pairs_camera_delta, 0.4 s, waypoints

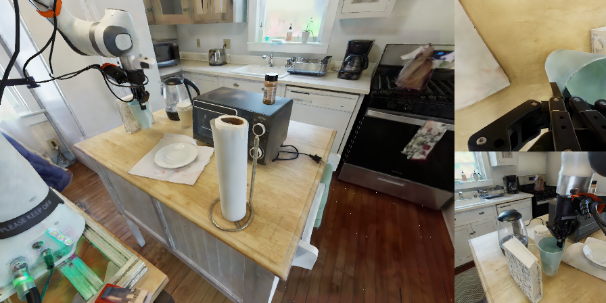R -380 -201 826, -5 77 64, -75 -45 49, 4. Camera 448, -2 -83 -56

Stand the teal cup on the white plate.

position x=+99 y=+57 z=-102 rotation rx=+0.1 ry=+15.7 rz=+12.6 grip=-4
